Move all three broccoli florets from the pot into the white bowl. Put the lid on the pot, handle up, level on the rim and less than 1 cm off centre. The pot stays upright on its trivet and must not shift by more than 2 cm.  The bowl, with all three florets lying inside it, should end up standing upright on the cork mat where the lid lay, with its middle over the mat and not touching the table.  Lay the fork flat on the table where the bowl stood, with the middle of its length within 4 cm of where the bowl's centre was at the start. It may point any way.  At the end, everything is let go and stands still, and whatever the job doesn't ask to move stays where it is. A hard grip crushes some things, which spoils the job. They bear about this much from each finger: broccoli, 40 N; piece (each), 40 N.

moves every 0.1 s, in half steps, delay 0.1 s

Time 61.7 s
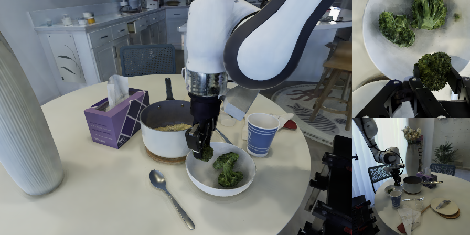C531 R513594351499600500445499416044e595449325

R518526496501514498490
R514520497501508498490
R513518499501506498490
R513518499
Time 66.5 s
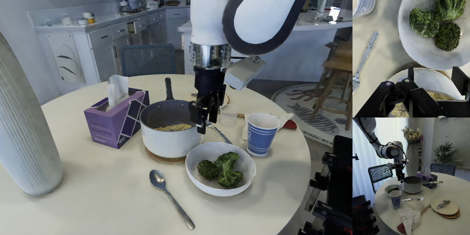C531 R519578369502600504439504421058e604444324

R506418609496496500500
R503420608495496502500
R503418608495496502500
R500428598493494502500
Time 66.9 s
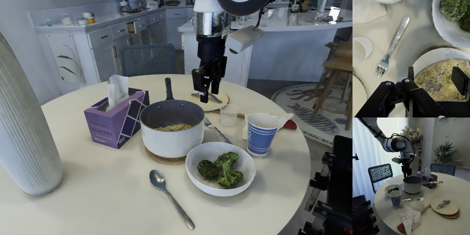C531 R522565386503600505439505421058e608443325

R497438588493494502500
R493478581493494502500
R492516580492496504500
R489548581493496502500
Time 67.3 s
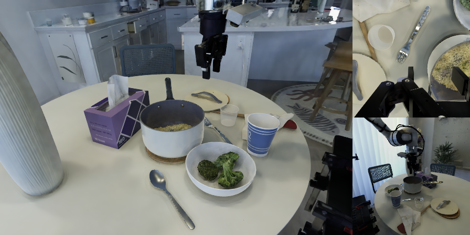C531 R524556400503600505439506421058e608444328

R486554567493496502500
R482560570494494504500
R480558576496494505500
R481560587495494507500
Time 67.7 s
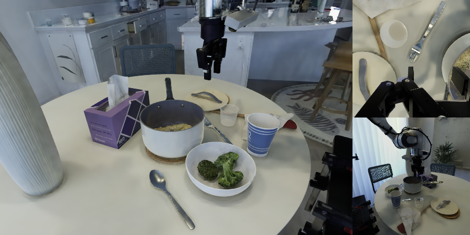C531 R527563409506600504440507421058e604447333

R480552576495496507500
R479556580497496507500
R478558583497496507500
R479562590497496507500
